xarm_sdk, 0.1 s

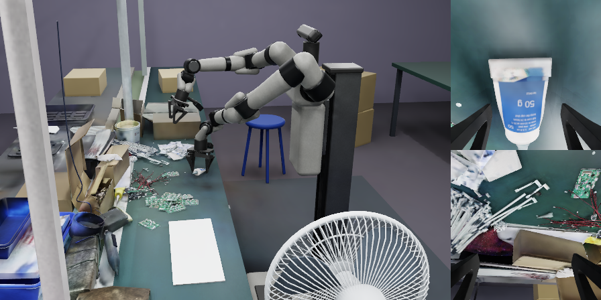R 495 -339 210, 38 8 -92, -18 98 1, 89. L 390 -191 20, 6 13 -99, -91 42 0, 64. Camera 509 1793 834, -11 -93 -34, -99 11 0
right.set_servo_cartesian([495.4, -339.1, 210.4, 179.2, 22.6, -170.1])
right.set_gripper_position(842)
left.set_servo_cartesian([390.1, -190.8, 20.2, 179.8, 8.1, -115.0])
left.set_gripper_position(602)

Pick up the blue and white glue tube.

right.set_servo_cartesian([495.5, -339.0, 210.5, 179.3, 22.5, -170.1])
left.set_servo_cartesian([392.1, -191.6, 16.0, 180.4, 8.0, -114.9])
left.set_gripper_position(601)
